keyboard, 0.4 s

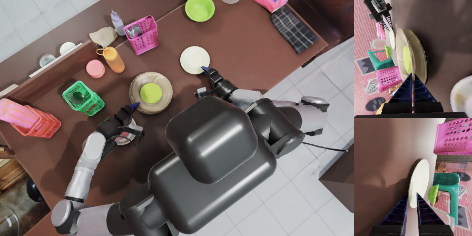R 129 1042 412, -52 52 68, -32 -86 41, 21. L -180 1007 226, 56 52 65, -30 85 -43, 5. Camera 1062, 0 99 16, 100 0 0

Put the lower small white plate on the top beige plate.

R> x21 L> a1 f2 k5 j4 z15
